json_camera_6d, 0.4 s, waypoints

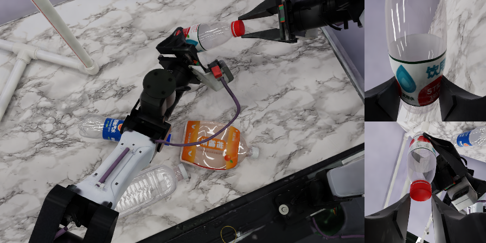R 131 -189 598, -79 5 61, 15 98 10, 31. L 10 -184 678, 46 -84 29, 51 52 69, 49. Camera 777, 0 -24 -97
{"right": {"position": [0.131, -0.189, 0.598], "rotation": [0.593, -0.172, 0.787, 0.146, 0.984, 0.104], "gripper": 0.031}, "left": {"position": [0.010, -0.184, 0.678], "rotation": [0.729, 0.171, -0.663, 0.505, 0.519, 0.690], "gripper": 0.049}}

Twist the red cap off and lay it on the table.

{"right": {"position": [0.130, -0.190, 0.599], "rotation": [0.595, -0.169, 0.786, 0.147, 0.984, 0.100], "gripper": 0.000}, "left": {"position": [0.010, -0.184, 0.676], "rotation": [0.729, 0.175, -0.662, 0.507, 0.512, 0.694], "gripper": 0.071}}
